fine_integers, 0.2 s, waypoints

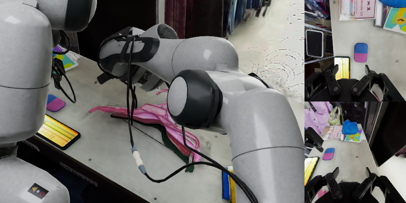R 650 388 92, 22 66 -71, 95 -32 -1, 90. L 493 530 77, -1 1 -100, 97 -24 -2, 89. Camera -291 -157 898, 70 29 -65, 38 -92 0
64986,38845,9202,-20824,-14836,-8411,8960,49275,52996,7735,-24567,-19254,42,8944

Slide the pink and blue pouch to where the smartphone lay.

65000,38858,9216,-20822,-14842,-8413,8960,52487,55029,4868,-24871,-19149,50,8960
